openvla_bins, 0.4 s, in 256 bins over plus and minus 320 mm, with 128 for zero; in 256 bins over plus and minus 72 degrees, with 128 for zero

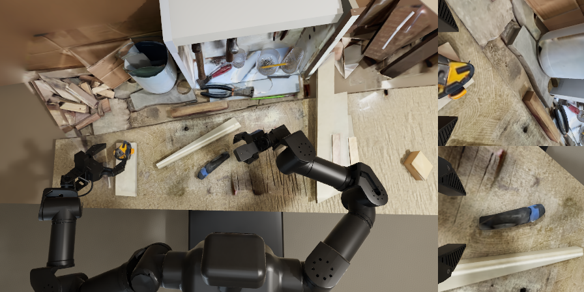R 87 19 1092, -35 22 91, -44 -90 5, 70. L -436 19 1157, 44 -51 73, 83 55 -12, 108. Camera 1201, -7 -11 -99

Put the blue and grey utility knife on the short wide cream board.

183 119 103 133 135 143 166 128 128 128 128 128 128 255
